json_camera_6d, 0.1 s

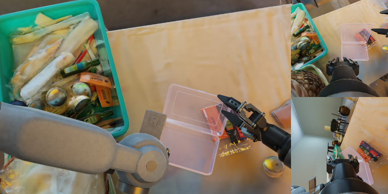R 184 19 880, -68 -49 54, 29 50 82, 73. L 16 135 933, 8 9 99, 96 27 -10, 21. Camera 975, 0 -38 -93
{"right": {"position": [0.184, 0.019, 0.880], "rotation": [0.673, -0.712, 0.202, 0.287, 0.503, 0.815], "gripper": 0.073}, "left": {"position": [0.016, 0.135, 0.933], "rotation": [0.278, -0.959, 0.062, 0.957, 0.271, -0.103], "gripper": 0.021}}

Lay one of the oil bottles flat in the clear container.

{"right": {"position": [0.231, 0.048, 0.865], "rotation": [0.579, -0.809, 0.100, 0.480, 0.437, 0.761], "gripper": 0.074}, "left": {"position": [0.011, 0.116, 0.896], "rotation": [0.307, -0.950, 0.049, 0.946, 0.300, -0.122], "gripper": 0.042}}
